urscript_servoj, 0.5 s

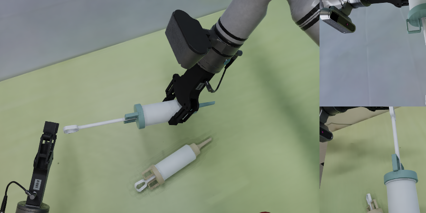R joints 51 95 -94 -61 84 97 -50, 330 -62 192, -19 59 -79, 93 -14 -33, 42. L joints 1 -88 140 73 151 -59 -86, 378 162 262, 78 -60 17, 28 9 -96, 62. Camera 172 42 894, 24 -12 -96, -44 -90 0
servoj([0.8902, 1.6656, -1.6346, -1.0608, 1.4731, 1.6984, -0.8662]) # right
rq_move(82) # right
servoj([0.0203, -1.5346, 2.4473, 1.2776, 2.6346, -1.0358, -1.4934]) # left
rq_move(1) # left

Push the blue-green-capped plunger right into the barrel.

servoj([0.8896, 1.6651, -1.6346, -1.0605, 1.4710, 1.7005, -0.8671]) # right
rq_move(120) # right
servoj([0.0659, -1.6759, 2.4818, 1.3641, 2.6564, -0.9170, -1.3369]) # left
rq_move(0) # left
